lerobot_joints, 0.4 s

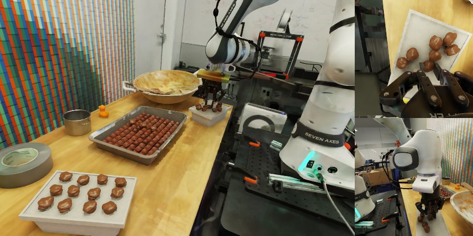R joints -11 12 -15 -147 8 158 52, 394 -212 75, 0 0 -100, 100 7 0, 23. Camera 194 665 417, 34 -83 -44, -90 -42 11
{"j1.pos": -11.4, "j2.pos": 11.6, "j3.pos": -15.5, "j4.pos": -147.1, "j5.pos": 7.9, "j6.pos": 158.2, "j7.pos": 52.0, "grip.pos": 27}

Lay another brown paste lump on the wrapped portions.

{"j1.pos": -11.6, "j2.pos": 8.1, "j3.pos": -16.4, "j4.pos": -147.4, "j5.pos": 4.7, "j6.pos": 155.1, "j7.pos": 53.9, "grip.pos": 27}
